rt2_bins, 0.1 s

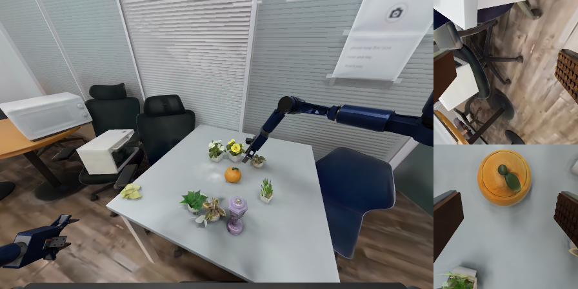R 623 -154 180, 15 36 -92, 93 -36 1, 66. L 300 557 74, 64 13 -76, -77 11 -63, 74. Base. Camera 14 -1 668, 83 0 -55, 0 -100 0

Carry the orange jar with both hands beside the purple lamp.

0 128 128 128 128 128 128 30 133 121 128 124 126 128 35 128 128 128
